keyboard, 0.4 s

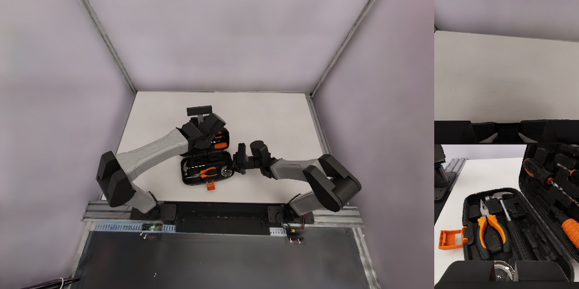R 54 812 325, -90 43 10, 12 2 99, 2. L -73 665 437, -15 58 80, 99 3 16, 25. Camera 843, 0 87 49, 100 0 0

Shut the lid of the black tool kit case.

L> a1 r2 s17 i3 q1 x5
